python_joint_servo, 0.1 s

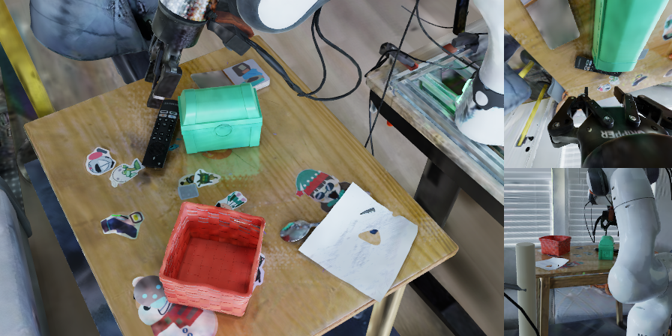R joints 20 22 -40 -95 21 136 -3, 730 -182 102, 40 -9 -91, 37 92 8, 63. Camera 968 502 783, -33 -53 -78, -85 53 1
arm.servo_j([0.350, 0.387, -0.690, -1.657, 0.358, 2.377, -0.047])
arm.gripper.move(0.063)

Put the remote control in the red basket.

arm.servo_j([0.273, 0.553, -0.631, -1.378, 0.269, 2.153, -0.284])
arm.gripper.move(0.059)
